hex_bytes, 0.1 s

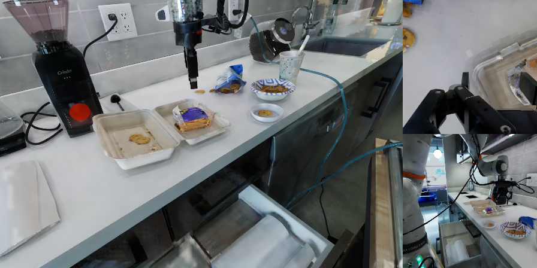R -44 207 601, -2 100 4, 13 5 -99, 61. Camera 301, -4 56 83, 100 8 0

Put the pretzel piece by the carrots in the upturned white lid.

80378680B8007FF87243F
